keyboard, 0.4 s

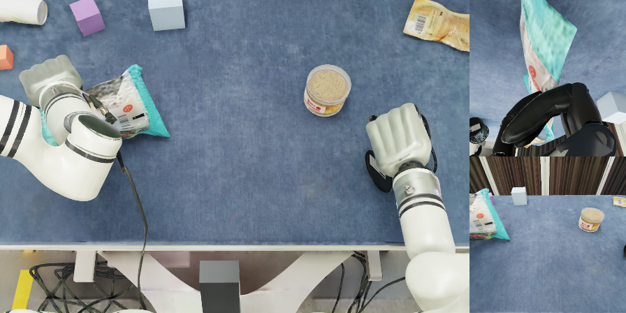R 273 730 327, 19 98 8, -40 1 92, 96, tips -35 74 132, -45 158 134, -44 80 83, -55 83 62, -71 78 51. L -256 710 407, 41 89 20, -48 2 88, 10, tips 19 98 104, 48 112 134, 49 78 90, 57 81 65, 73 78 54. Camera 850, 0 92 40, 100 0 0

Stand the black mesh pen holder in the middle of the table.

L> a1 r3 s5 i9 e12 j3 x10
